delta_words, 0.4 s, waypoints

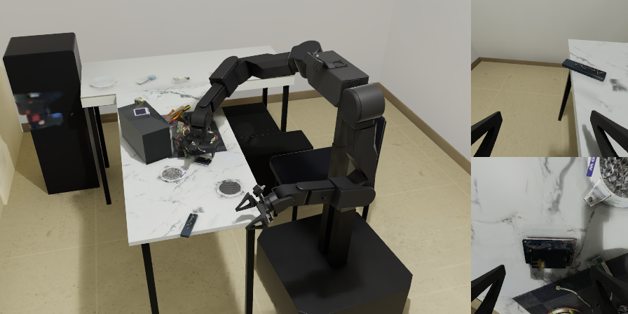R -146 1161 1726, 1 100 -1, -95 1 30, 99. L 29 1138 1280, -88 35 -31, -34 -2 94, 99. Camera 1213, 0 56 83, 100 0 0

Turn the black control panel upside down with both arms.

R down 7 away 2 tipaway 0 open 1 L right 1 down 1 near 2
